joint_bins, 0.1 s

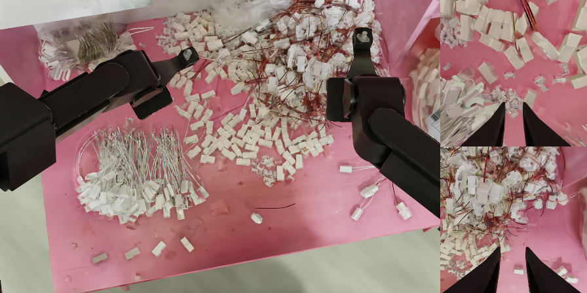R joints -53 35 69 -89 -65 -48 63, 526 -207 113, 37 2 -93, 2 -100 -1, 29. L joints 66 -19 -99 55 60 -9 -52, 570 135 25, 27 0 -96, -81 -53 -23, 20. Camera 117 -10 1053, 33 1 -95, 3 -100 0

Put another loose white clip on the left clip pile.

128 128 128 128 128 128 128 76 129 127 129 130 129 129 127 50
